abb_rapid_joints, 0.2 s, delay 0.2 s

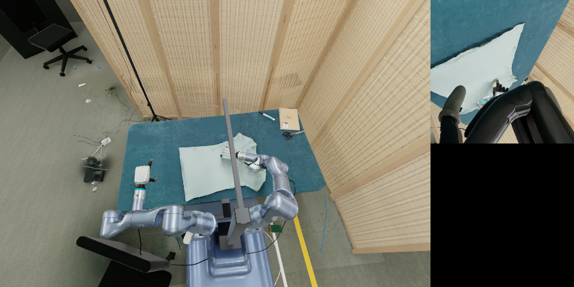R joints 62 -105 0 -32 -116 48 -5, 486 -74 20, -1 -1 -100, 28 96 -1, 45, tips -36 94 117, -51 134 133, -52 85 92, -53 85 63, -65 89 49. L joints -6 -66 -5 -90 90 88 1, 335 398 223, 51 -55 -65, 82 9 57, 98, tips 13 66 142, 22 150 146, 33 71 96, 41 79 75, 56 80 64. Camera -157 47 1321, 50 -2 -86, -9 -100 -3
T_ROB_R: MoveAbsJ [62.3,-105.3,-0.3,-32.3,-116.1,47.9,-4.6], vmax, fine, tool0;
T_ROB_R: g_MoveTo 44.5;
T_ROB_R: Set_thumb [-36.3,93.9,117.3];
T_ROB_R: Set_index [-50.8,133.6,133.2];
T_ROB_R: Set_middle [-52.0,85.5,92.4];
T_ROB_R: Set_ring [-53.2,85.5,63.5];
T_ROB_R: Set_little [-65.0,89.0,49.0];
T_ROB_L: MoveAbsJ [-5.7,-65.8,-4.7,-89.8,89.9,87.8,1.3], vmax, fine, tool0;
T_ROB_L: g_MoveTo 97.9;
T_ROB_L: Set_thumb [13.5,65.7,142.3];
T_ROB_L: Set_index [22.3,150.5,146.1];
T_ROB_L: Set_middle [33.2,71.3,96.2];
T_ROB_L: Set_ring [41.2,79.1,74.5];
T_ROB_L: Set_little [56.4,79.7,64.1];

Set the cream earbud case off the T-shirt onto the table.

T_ROB_R: MoveAbsJ [57.6,-89.3,11.0,-61.8,-104.2,33.9,-25.2], vmax, fine, tool0;
T_ROB_R: g_MoveTo 25.0;
T_ROB_R: Set_thumb [-36.3,93.8,117.4];
T_ROB_L: g_MoveTo 98.0;
T_ROB_L: Set_thumb [13.5,65.6,142.3];
